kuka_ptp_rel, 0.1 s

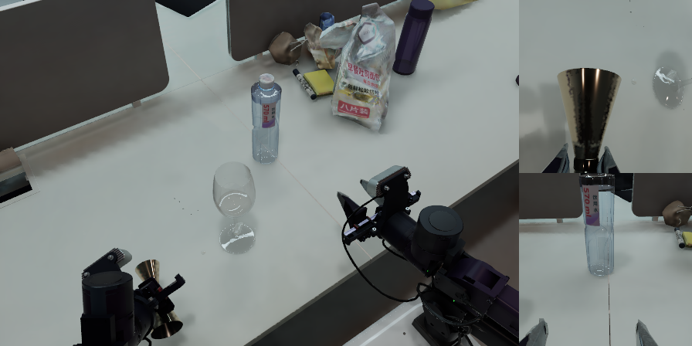R joints 11 4 1 -1 9 3, 248 -285 145, 99 2 -11, 2 -100 -3, 50. L joints -33 70 35 -6 2 -35, 289 104 91, 59 -45 -68, -13 -88 46, 19. Camera -74 127 768, 55 -35 -76, -54 -84 0

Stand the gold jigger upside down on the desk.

R: PTP_REL {A1 -1.65, A2 5.86, A3 1.65, A4 3.11, A5 -4.78, A6 -1.00}
L: PTP_REL {A1 0.04, A2 -0.11, A3 -0.23, A4 0.22, A5 0.01, A6 -11.57}
L: GRIP(0.0)
